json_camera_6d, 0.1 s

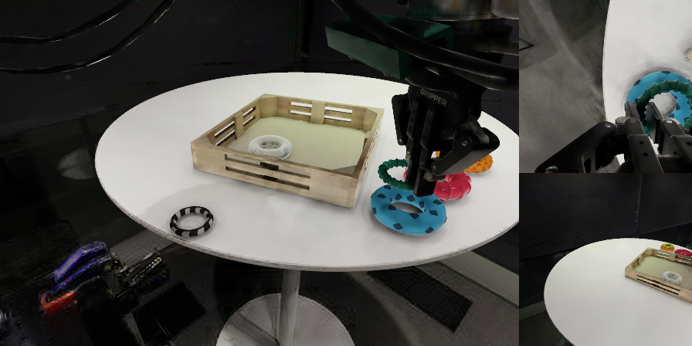R 183 9 359, 5 84 54, -16 -52 84, 13. Camera 288, -2 -85 -52
{"arm": {"position": [0.183, 0.009, 0.359], "rotation": [-0.986, 0.127, -0.109, -0.160, -0.524, 0.837], "gripper": 0.013}}

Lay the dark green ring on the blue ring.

{"arm": {"position": [0.214, 0.024, 0.397], "rotation": [-0.954, 0.169, -0.248, -0.299, -0.496, 0.815], "gripper": 0.000}}
